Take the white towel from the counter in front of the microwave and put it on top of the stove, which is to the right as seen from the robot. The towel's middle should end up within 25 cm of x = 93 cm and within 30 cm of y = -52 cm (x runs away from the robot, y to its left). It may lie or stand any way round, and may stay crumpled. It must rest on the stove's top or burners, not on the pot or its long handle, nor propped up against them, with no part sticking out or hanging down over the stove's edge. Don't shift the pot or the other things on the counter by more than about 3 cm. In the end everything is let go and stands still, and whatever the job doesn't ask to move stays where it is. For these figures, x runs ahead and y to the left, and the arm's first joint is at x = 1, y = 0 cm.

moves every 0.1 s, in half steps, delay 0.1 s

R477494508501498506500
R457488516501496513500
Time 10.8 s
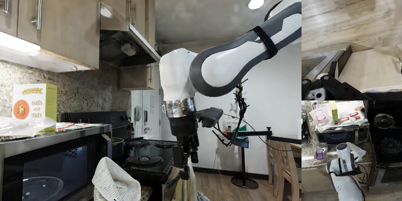C497 R532550371517598514449521417088e628447327

R424478527504490522500
R401472535505486531500
R391470542507482539500
R392472544507480543500
R397476544507480543500
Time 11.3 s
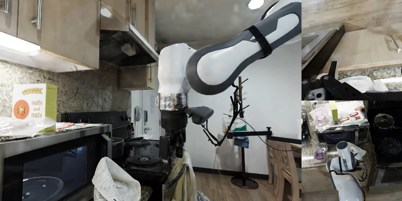C497 R517546375499598518450515414088e627447328

R401478539508480545500
R404484536506478546500
R407488532506478546500
R407492532506478546500
R403492534506480546500
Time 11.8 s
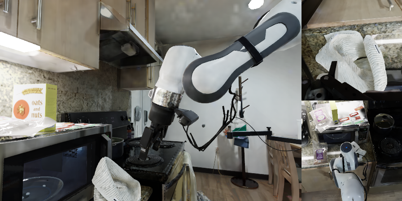C497 R498541382469592522458507409088e624447331

R404494531506480541500
R406496530506482537500
R415498526505486529500
R421496526504488522500
R442494518502492514500
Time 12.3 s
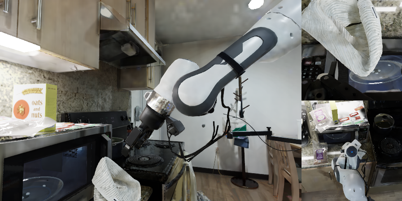C497 R482540388446582520466501406088e617448335

R460494514502494508500
R477494508
R485492507
R491492504
R493494503
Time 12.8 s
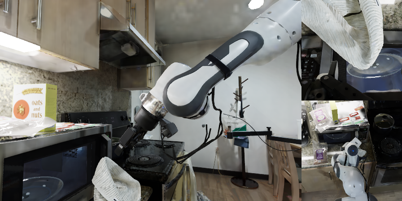C497 R477540389442579519469500405088e612450337

R495496503
R495498503
hold
hold
hold
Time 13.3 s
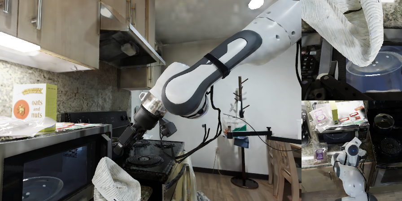C497 R476539390441579519470500405088e612450337

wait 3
R481508511
R461516525
R439532535
R427544543
R426552541
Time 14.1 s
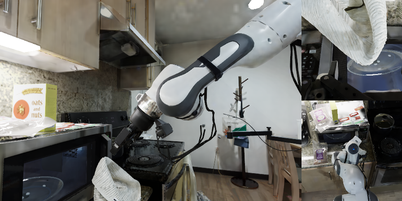C497 R471541392441579519469500405088e608451339

R433554536
R446548527
R456538520
R473522513503500501460
R484508508503500501460
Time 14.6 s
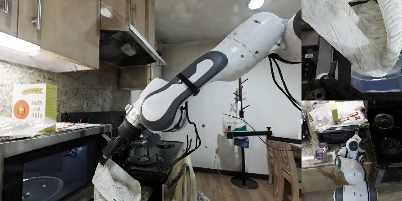C497 R462550397441579519469499405087e596457345

R493500503502500499460
R496496502502500499460
R499496503502500499460
R501498502501500497460
R503500501499500498460
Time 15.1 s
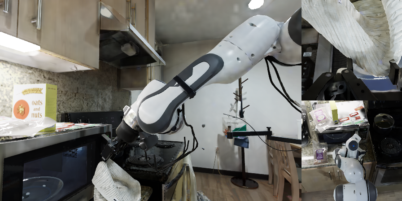C497 R460551398441578519470500405044e594458346

R504502500499502498461
R504502500499502498470
R504502500499502498480
R504502498497502499484
R503502496497500499484
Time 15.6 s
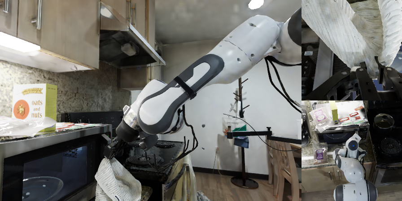C497 R460550398441578520469501405017e594458346

R503502496497500499484
R503502496
hold
hold
hold
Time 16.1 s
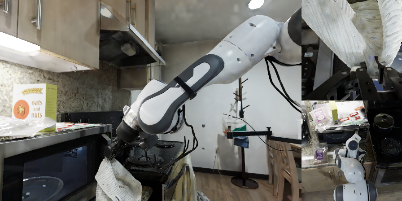C497 R460551398442579519469501405017e595458346

R503478496
R504458498
R509430496
R515406495
R523388493
R530378493
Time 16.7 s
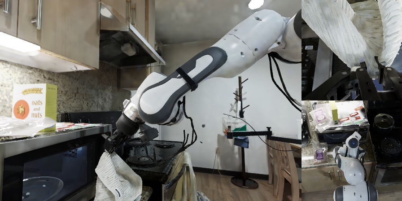C497 R460543398442579518469499405017e598456344

R534384493
R535392495
R531408496
R529420500
R521446503
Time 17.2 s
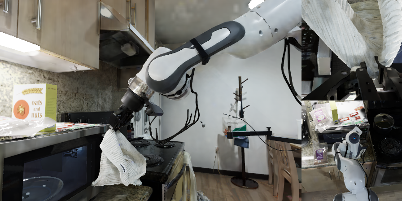C497 R465523395441579517470498405017e607451340

R514468507
R509486509
R504496509
R502498510
R502498508
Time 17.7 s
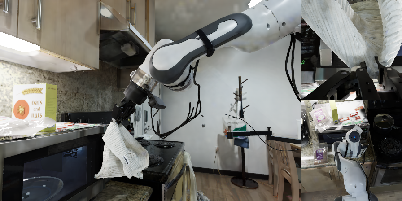C497 R467518395441579518470499405017e611450338

R501496506
R499496503
hold
hold
R497496499
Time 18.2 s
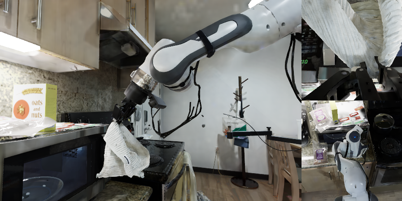C497 R467518396442579519469500405017e611450339

R497496499
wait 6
R504502522
R508504549
R512504587
R514506615
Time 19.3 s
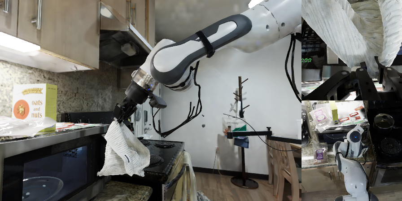C497 R468518399442579520468500405017e610450339

R514510644500500500490
R514514659499502498490
R512514669497510499490
R510514672496516500490
R508514673496520500490
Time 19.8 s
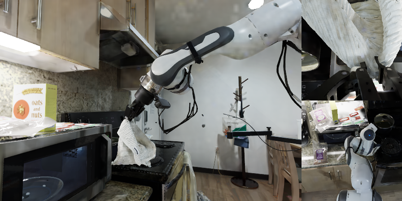C497 R474518426443578525462502408017e607453345

R505514672496524500490
R505514672496526500490
R503514673494530501490
R503516668496528500490
R504516666495526498490
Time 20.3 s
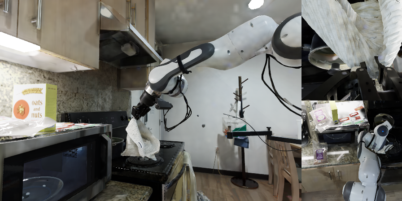C497 R479519458448578535446501416017e599460356

R502522651496520497490
R499528644496514497490
R493542622497508499490
R488554607
R483564576
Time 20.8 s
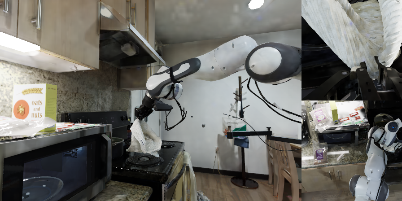C497 R482522483453578541436502423017e591470368

R476566553
R474560530495496503490
R477550517495496503490
R484532512495496503490
R489518510497496504490
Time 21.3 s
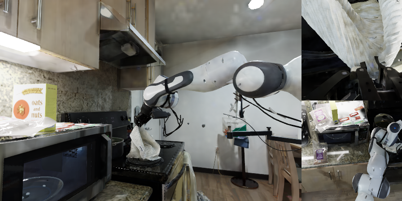C497 R480532490454579541435502424017e587479374

R493510508497496504490
R496508506497498504490
R496510506495498504490
R496510506495498504490
R496510506
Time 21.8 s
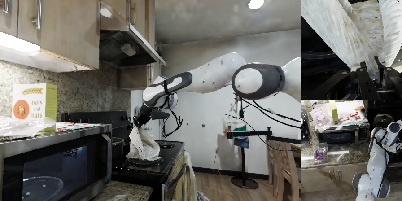C497 R479532491454579541435502424017e586480375

R497510504
R498506501
R499504498
hold
R500500496
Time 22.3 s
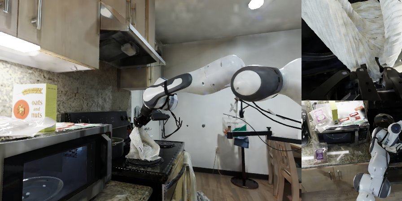C497 R479534492452578540436500423017e586482376

R500498496
hold
hold
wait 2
R503498496499500498540
R503498496499500498540
